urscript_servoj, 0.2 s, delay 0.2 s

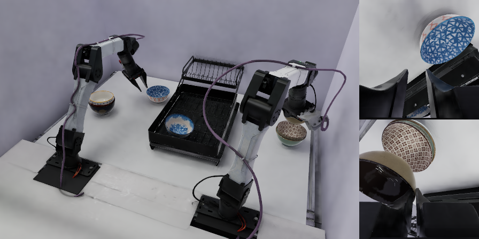R joints -21 105 94 -62 4 108, 407 -432 166, 26 -17 -95, -74 60 -31, 5. L joints 1 133 123 -66 12 -53, 488 247 105, 25 -21 -95, 74 -59 32, 30. Camera -584 -359 820, 75 29 -60, 36 -93 0
servoj([-0.3606, 1.8390, 1.6480, -1.0787, 0.0638, 1.8828]) # right
rq_move(241) # right
servoj([0.0090, 2.3148, 2.1463, -1.1584, 0.2137, -0.9216]) # left
rq_move(167) # left

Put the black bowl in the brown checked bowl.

servoj([-0.3555, 1.8786, 1.6486, -1.0874, 0.0871, 1.8948]) # right
rq_move(255) # right
servoj([0.0090, 2.3149, 2.1464, -1.1587, 0.2137, -0.9156]) # left
rq_move(166) # left
